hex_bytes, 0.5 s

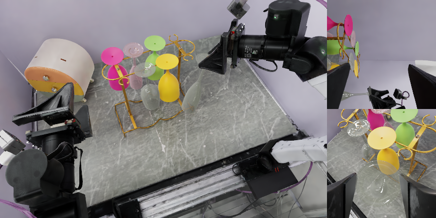R 125 419 424, -86 31 41, 48 22 85, 69. L -202 385 253, -25 -2 97, 0 -100 -2, 91. Camera 833, 0 86 51, 100 0 0

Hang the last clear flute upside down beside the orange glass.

82A86C9687C278F65EB1183C8338177F38627F9014
